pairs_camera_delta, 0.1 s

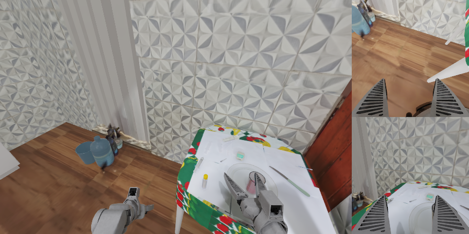R 274 249 601, 0 -39 92, 100 0 0, 119. L -190 498 788, 3 45 89, 100 -1 -2, 119. Base. Camera 692, 0 -84 -54

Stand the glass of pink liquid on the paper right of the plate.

R: position x=+0 y=+0 z=+0 rotation rx=+0.0 ry=+0.0 rz=-0.1 | base forward=+10 left=-1 turn_left=+1.0
